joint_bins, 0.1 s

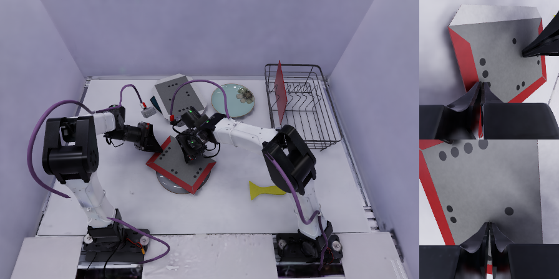R joints 49 125 95 -33 -15 10, 281 101 46, 9 51 -86, 70 -64 -31, 0. L joints 5 109 61 -34 57 30, 322 208 45, 16 -83 -54, -55 -53 65, 0. Camera -129 14 855, 52 1 -85, 3 -100 1

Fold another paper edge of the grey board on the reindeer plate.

128 128 128 128 128 128 0 130 128 129 128 137 128 0
